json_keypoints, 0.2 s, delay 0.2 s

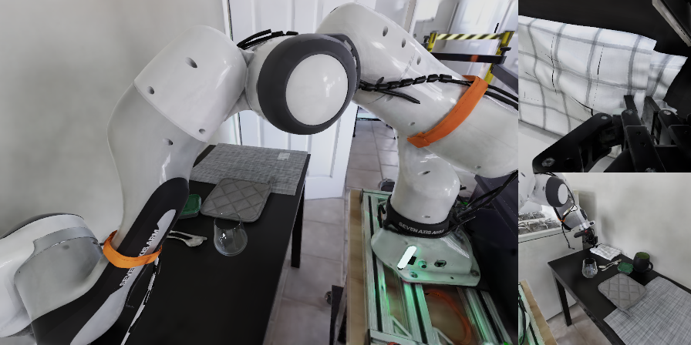R 661 340 27, 27 -39 -88, -19 88 -44, 10. Camera 188 503 553, 28 -79 -54, -95 -30 -5
{"arm": {"points": [628.2, 386.6, 133.2, 663.3, 327.2, 33.9, 657.7, 353.2, 20.8]}}

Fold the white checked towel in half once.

{"arm": {"points": [625.7, 380.1, 137.0, 657.4, 329.4, 32.4, 653.5, 347.4, 24.5]}}
